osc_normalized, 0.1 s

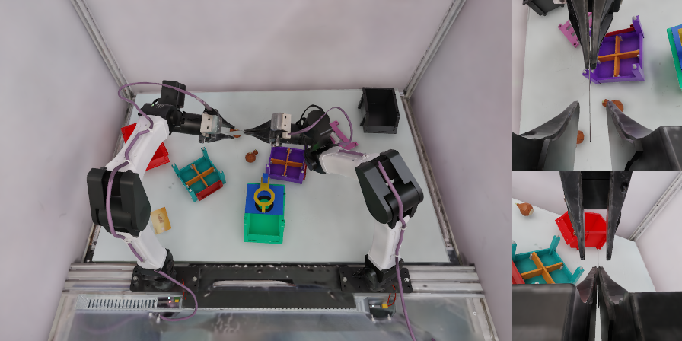R 367 58 250, 5 99 11, 88 -9 46, 1. L 375 112 240, 8 -94 -34, -89 9 -44, 25. Camera -174 13 968, 50 3 -87, 1 -100 -3

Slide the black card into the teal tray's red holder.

[0.000, 0.000, 0.000, 0.000, 0.000, 0.000, 1.00, 0.002, 0.001, 0.000, 0.005, 0.000, -0.001, 0.39]
